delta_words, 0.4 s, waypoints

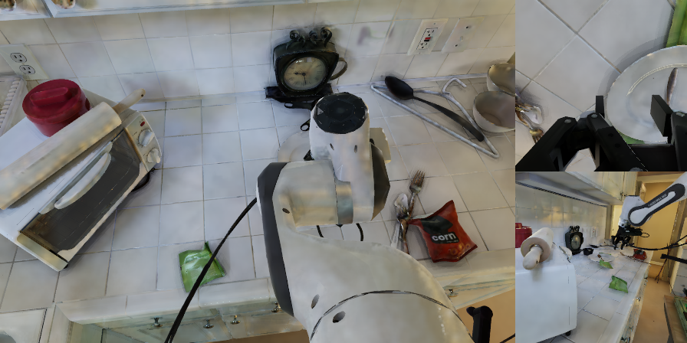R 178 646 385, 21 95 25, -79 1 62, 49. Camera 763, 0 84 54, 100 0 0

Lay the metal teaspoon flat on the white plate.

R right 3 up 2 away 1 tipaway 1 ccw 1 close 1
